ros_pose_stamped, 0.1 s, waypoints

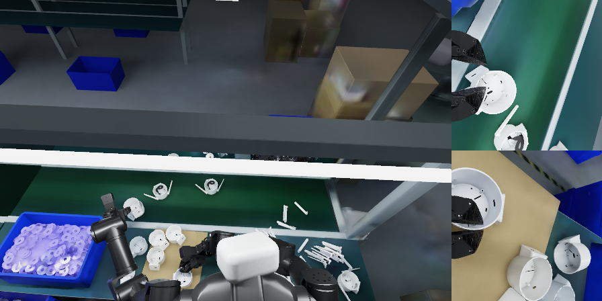R 222 263 69, -20 63 -75, 97 26 -4, 6. L 511 595 155, 62 17 -76, 32 -94 5, 32. Camera -71 73 1383, 63 -4 -77, -3 -100 2
right_pose: {position: {x: 0.2216, y: 0.2630, z: 0.0686}, orientation: {x: -0.575, y: -0.739, z: -0.200, w: 0.289}}
right_gripper: {position: 0.0061}
left_pose: {position: {x: 0.5114, y: 0.5951, z: 0.1547}, orientation: {x: -0.925, y: -0.164, z: -0.342, w: 0.031}}
left_gripper: {position: 0.0324}

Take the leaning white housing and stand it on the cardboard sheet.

right_pose: {position: {x: 0.2152, y: 0.2630, z: 0.0668}, orientation: {x: -0.572, y: -0.739, z: -0.198, w: 0.295}}
right_gripper: {position: 0.0000}
left_pose: {position: {x: 0.5094, y: 0.6003, z: 0.1548}, orientation: {x: -0.923, y: -0.167, z: -0.343, w: 0.037}}
left_gripper: {position: 0.0317}
